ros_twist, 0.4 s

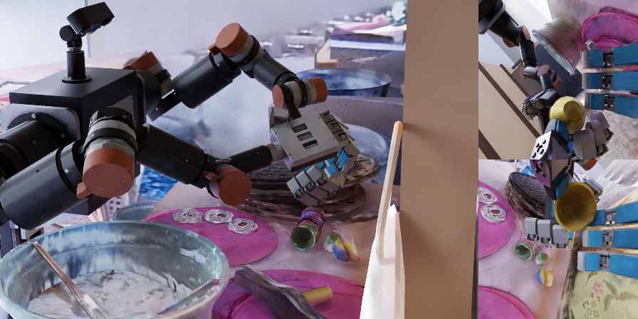R 568 19 270, -16 63 -76, -98 -16 7, 34, tips -99 -61 139, -104 -119 139, -73 -128 132, -40 -130 120. L 567 36 252, -32 -87 38, 14 -44 -89, 36, tips -101 63 137, -100 116 136, -69 125 130, -41 137 124. Camera 894 -1679 825, -27 91 -32, 96 28 0

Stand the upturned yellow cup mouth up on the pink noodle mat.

right_twist: {linear: {x: 0.001, y: -0.001, z: -0.003}, angular: {x: 0.00, y: 0.00, z: 0.00}}
right_gripper: {position: 0.032}
right_thumb: {thumb_x: 0.000, thumb_y: 0.000, thumb_z: 0.000}
right_index: {index_x: 0.000, index_y: 0.000, index_z: 0.000}
right_middle: {middle_x: 0.000, middle_y: 0.000, middle_z: 0.000}
right_ring: {ring_x: 0.000, ring_y: 0.000, ring_z: 0.000}
left_twist: {linear: {x: 0.000, y: 0.000, z: 0.002}, angular: {x: 0.00, y: 0.00, z: 0.00}}
left_gripper: {position: 0.063}
left_thumb: {thumb_x: -0.003, thumb_y: -0.010, thumb_z: 0.005}
left_index: {index_x: -0.024, index_y: 0.038, index_z: 0.014}
left_middle: {middle_x: -0.031, middle_y: 0.053, middle_z: 0.023}
left_ring: {ring_x: -0.028, ring_y: 0.053, ring_z: 0.027}
